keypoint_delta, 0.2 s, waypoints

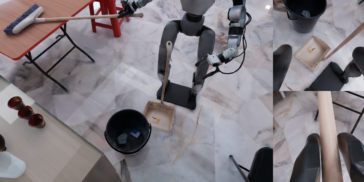R -138 769 1050, -84 55 -4, -5 0 100, 19. L 318 832 637, -74 66 -13, -38 -24 89, 68. Camera 1501, -3 85 53, 100 4 0

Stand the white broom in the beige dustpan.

R497489500489481519491481481 L500500500498499504502501496
